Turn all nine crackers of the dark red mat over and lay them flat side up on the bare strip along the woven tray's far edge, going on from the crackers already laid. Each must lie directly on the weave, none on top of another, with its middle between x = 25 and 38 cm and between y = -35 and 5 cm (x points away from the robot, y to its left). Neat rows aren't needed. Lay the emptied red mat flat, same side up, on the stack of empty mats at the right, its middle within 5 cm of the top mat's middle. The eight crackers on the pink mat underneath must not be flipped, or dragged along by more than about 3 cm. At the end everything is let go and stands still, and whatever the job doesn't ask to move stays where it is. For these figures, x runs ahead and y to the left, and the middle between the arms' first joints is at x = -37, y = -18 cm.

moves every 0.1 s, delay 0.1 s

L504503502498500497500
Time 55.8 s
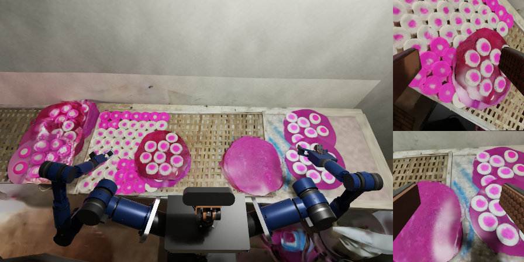C559 R635754385497565576600507498075 L386767374502582557579464550076

L507505506497500494500
L511509508495499492500
L516512510494498490500
L522516511492497487500
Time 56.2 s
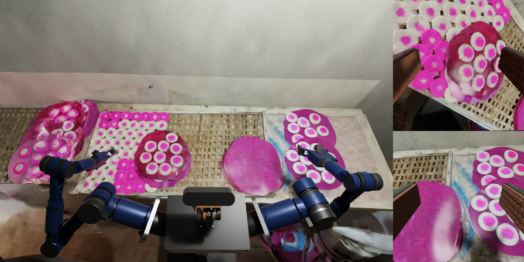C559 R635754385497565576600507498075 L391769377511584553574458552076

L527518513491496485500
L533522515491494483500
L537526516490492482500
L542527517490490480500
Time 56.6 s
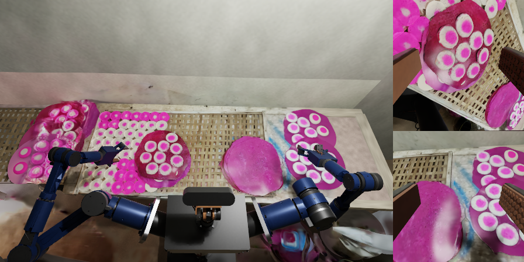C559 R635754385497565576600507498075 L405776384529584545558447562076

L547527519491488479500
L548529516489486478500
L551529518489484477500
L550529518489482477500
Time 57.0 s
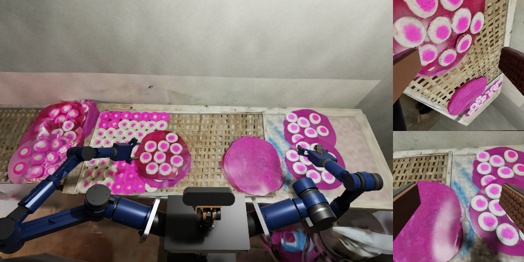C559 R635754385497565576600507498075 L425786394548577542524442578076

L548526520490480476500
L545526519489477477500
L542527519487476478500
L539525521489476480500
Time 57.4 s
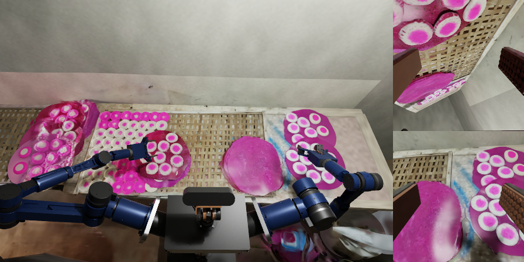C559 R635754385497565576600507498075 L443797404557565550476455586076

L536525519489475482500
L529527516488474484500
L527528516488474486500
L524528513489475490500
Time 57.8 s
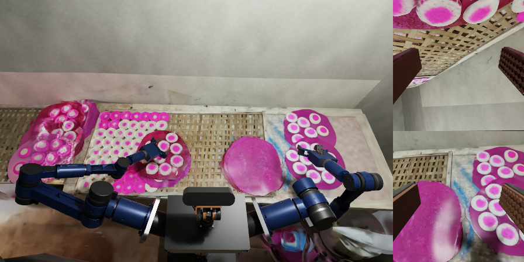C559 R635754385497565576600507498075 L455808415550560562434480572076

L522528509489475493500
L522525504491477496500
L520521501492478500500
L517515497494480503500
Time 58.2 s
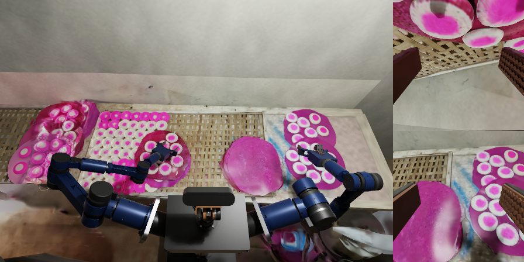C559 R635754385497565576600507498075 L460821419528567569410493543076

L516509493496482505500
L512502493498486507500
L509495494499490507500
L506495497500495503500
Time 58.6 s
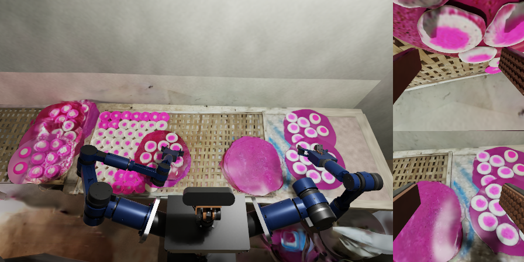C559 R635754385497565576600507498075 L463825418503573568403486519076

L505496499
L502498500
L501498501
L501498501
L501498501
hold
L501508506
L501517512
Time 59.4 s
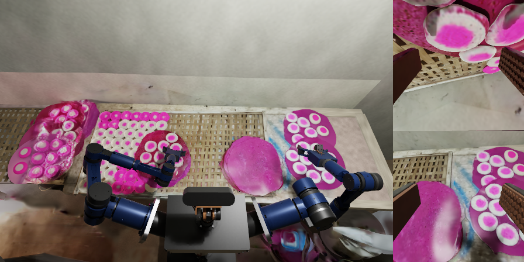C559 R635754385497565576600507498075 L465825418500573569403484516076

L500519512
L500517510
L500513506
L500510504
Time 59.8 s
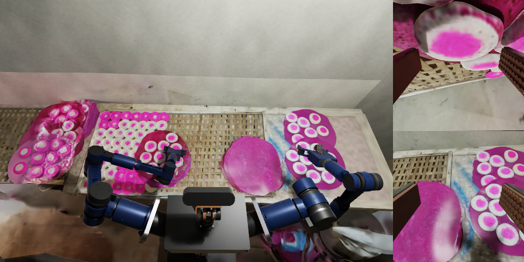C559 R635754385497565576600507498075 L465832422500573569402485516076

L500505501500500500470
L500501499500500500470
L500499499500500500478
L500500500500500500481
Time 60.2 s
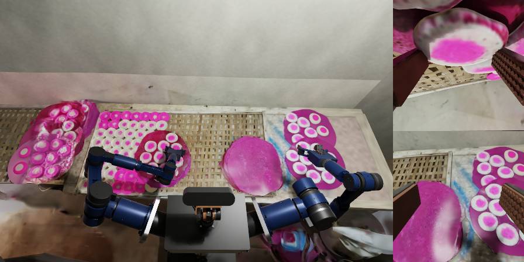C559 R635754385497565576600507498075 L465833423500573569403484516065

L500500500500500500481
L500500500500500500481
L500494500
L500489500
L500489501500491492490
L501492500500482483490
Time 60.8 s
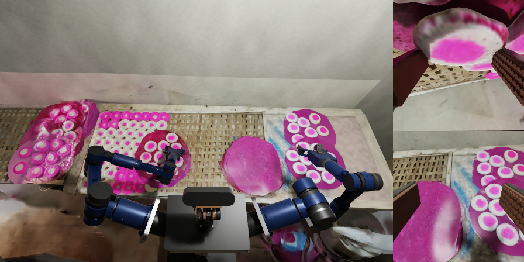C559 R635754385497565576600507498075 L465831423499573568402487513065

L501491501501476476490
L501490502502471472490
L502490502502469470490
L504489503503468467490
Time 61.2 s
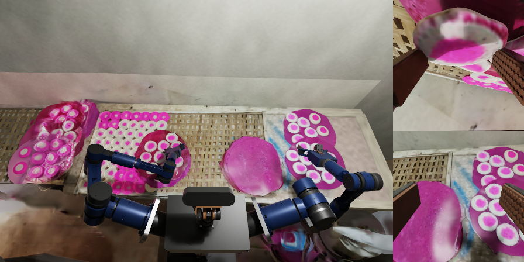C559 R635754385497565576600507498075 L465827423499572570407526473065

L505489504504468466490
L506490505504469465490
L509490507504470464490
L511491509505471464490
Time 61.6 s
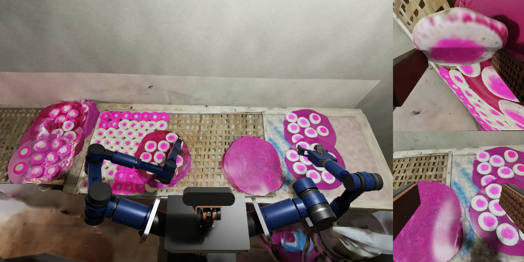C559 R635754385497565576600507498075 L467823425501568574458567439065

L514492510505473463490
L517492513505474462490
L522493518505476460490
L528494522505479458490
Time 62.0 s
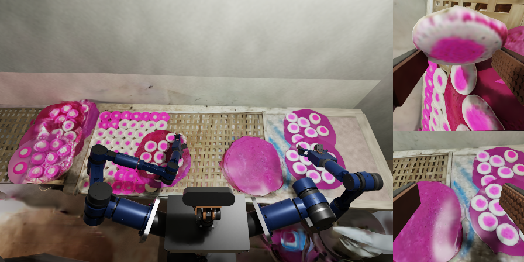C559 R635754385497565576600507498075 L474819431506559580529576442065

L535496529504483458490
L543496535504486458490
L547498538503492464490
L547501538501498471490
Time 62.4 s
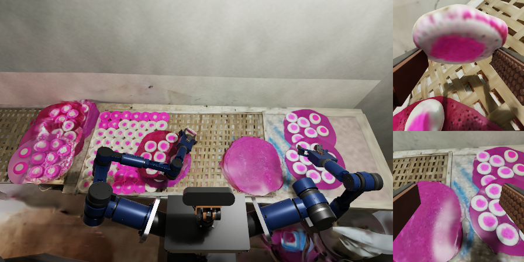C559 R635754385497565576600507498075 L491817444520546586582541459065

L546503540500502477490
L546503539500504482490
L548505540499506485490
L549507539499507488490
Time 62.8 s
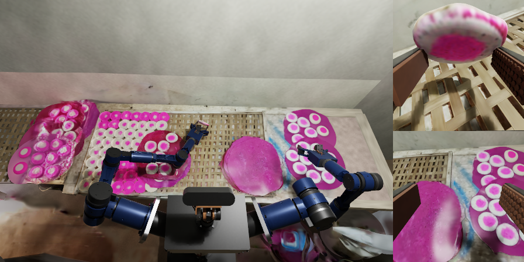C559 R635754385497565576600507498075 L512819461538537585589510456065

L543510535500507493490
L538514531500508496490
L528515523500506498490
L518517515501503500490
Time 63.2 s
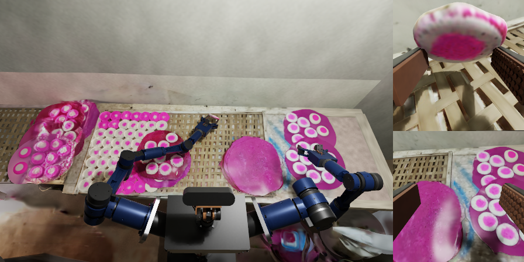C559 R635754385497565576600507498075 L529824476550533580585499447064

L510518507500502501490
L504517502499501502485
L497512496497500503485
L494509489495500504485
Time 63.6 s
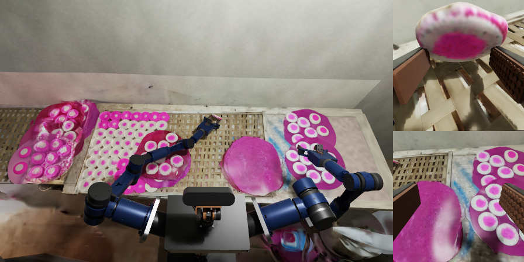C559 R635754385497565576600507498075 L532831478552535578583500445061

L492509490494499503490
L493509490494499503490
L495507493495500502490
L497505496497500501500
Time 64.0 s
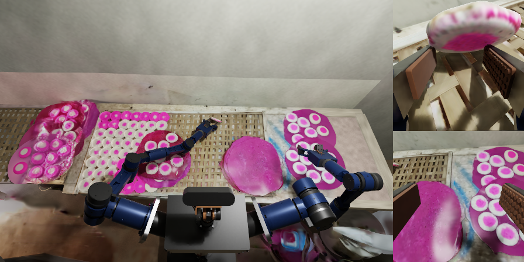C559 R635754385497565576600507498075 L529835474549544575584500445046

L498499499
L500495500
L500500500
L500500500
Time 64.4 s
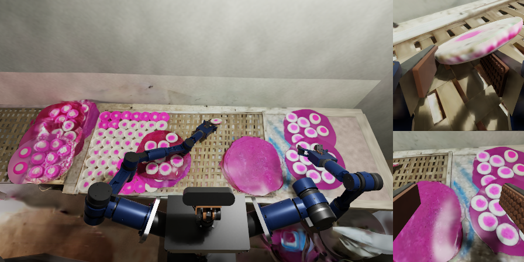C559 R635754385497565576600507498075 L529835473549546574584500445044

hold
hold
hold
hold
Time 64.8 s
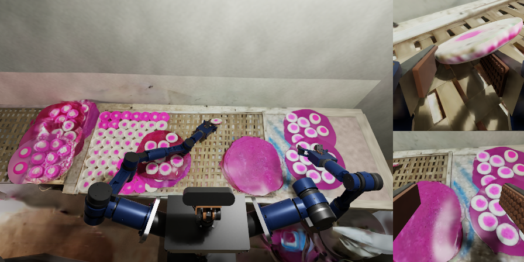C559 R635754385497565576600507498075 L529835473549546574584500445044

L500501499500500500532
L499503498500500500532
L499502499500500500521
L500501500500500500505
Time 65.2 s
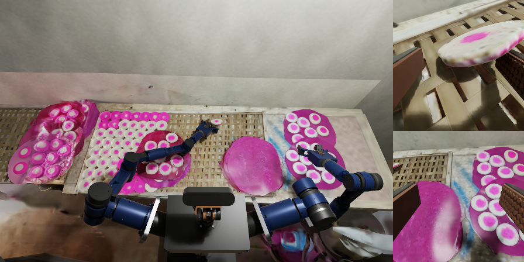C559 R635754385497565576600507498075 L529835473549546574584500445073

hold
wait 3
L499500496
L499500492
L499500489
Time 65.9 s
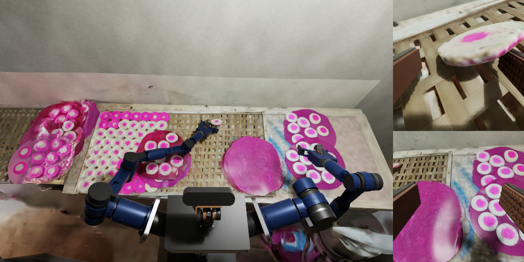C559 R635754385497565576600507498075 L529835472549545575584500445075

L498499488
L498500493
hold
hold
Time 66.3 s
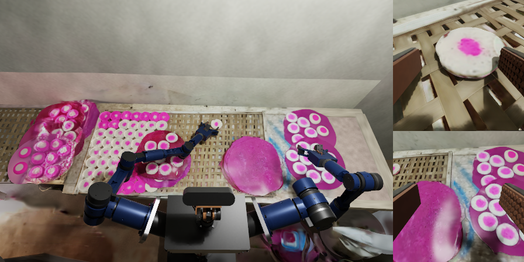C559 R635754385497565576600507498075 L529835468549545574584500445075

hold
hold
L505500497499500501500
L511500493497500502500
L513499494497500501500
